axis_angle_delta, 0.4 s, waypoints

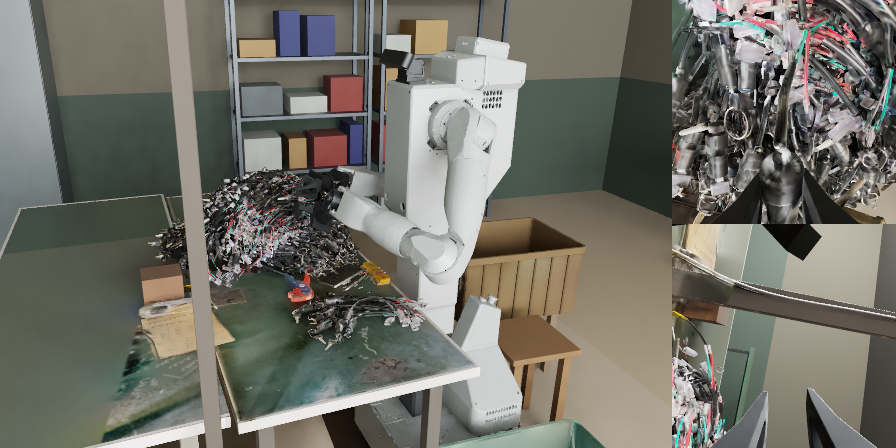R 424 -181 287, 88 47 -2, -7 17 98, 23. L 393 -106 177, 18 -73 -66, -36 -67 65, 23. Camera 956 1706 881, -32 -88 -34, -94 34 0

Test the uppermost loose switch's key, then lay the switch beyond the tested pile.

right position: -1.7 10.2 -3.5; rotation: -0.81 -0.51 -0.29 16.1; gripper: 2.4
left position: 8.8 8.0 6.8; rotation: -0.45 0.37 0.81 23.4; gripper: 0.0
